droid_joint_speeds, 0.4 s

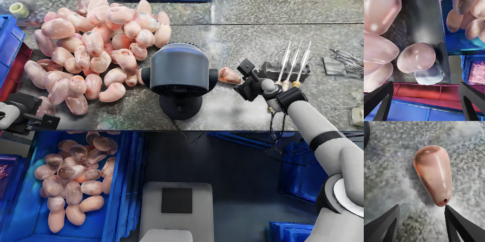R joints -80 46 -93 -61 67 4 -31, 577 -276 80, 54 40 -74, 72 -67 16, 53. L joints -70 93 -66 -109 -21 1 -64, 403 460 162, 26 32 -91, -95 26 -17, 75. Camera 201 -62 705, 33 3 -94, 2 -100 -2

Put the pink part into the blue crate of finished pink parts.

[0.29, -0.38, 0.34, 0.85, -0.55, -0.58, -0.59, 0.07, 0.00, 0.00, 0.00, 0.00, 0.00, 0.00, 0.00, 0.16]
